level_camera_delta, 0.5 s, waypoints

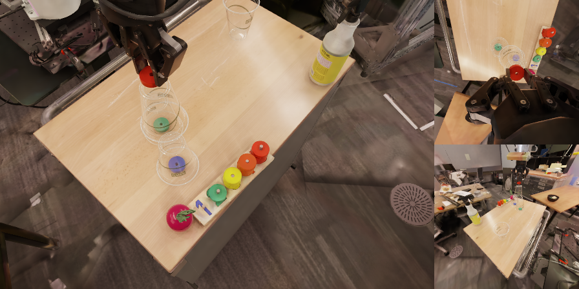R -96 349 301, -2 100 0, 81 1 -59, 36. Camera 601, 1 89 45, 100 -1 0

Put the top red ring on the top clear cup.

R502517500500500498489
